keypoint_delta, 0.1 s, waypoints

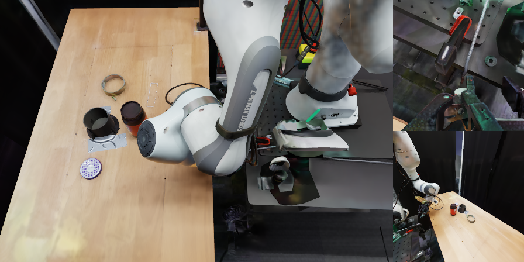R 109 697 259, 63 75 19, 39 -9 -92, 39. Camera 747, -1 90 44, 100 1 0

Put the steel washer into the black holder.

R535528495524479501510488505
